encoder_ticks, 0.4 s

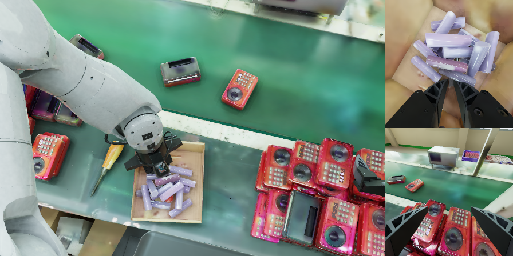R joints -7 21 -30 -132 71 8 -12, 360 -316 207, 78 20 -59, 27 -96 2, 89. L joints 168 65 -111 -104 -23 0 -22, 271 164 18, -16 -14 -98, -66 75 0, 21. Camera 82 26 885, 35 9 -93, 24 -97 0
1968,2282,1704,549,2855,2142,1914,89,3958,2787,788,865,1782,2044,1792,21

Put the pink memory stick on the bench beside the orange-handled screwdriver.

1968,2282,1704,549,2855,2142,1914,89,3950,2814,812,867,1761,2033,1813,0
